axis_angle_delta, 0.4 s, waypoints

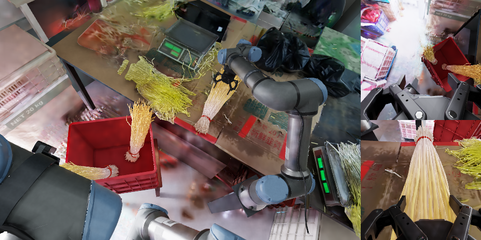R 604 -444 70, -41 54 -74, 79 61 0, 88. L 271 397 586, 25 25 -94, 73 -69 1, 88. Camera 80 176 1060, 39 -27 -88, -41 -91 9

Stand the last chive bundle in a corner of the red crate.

right position: -1.6 2.2 -3.0; rotation: 0.17 0.66 -0.73 0.8
left position: 0.0 0.0 0.0; rotation: -0.57 0.35 0.74 0.1
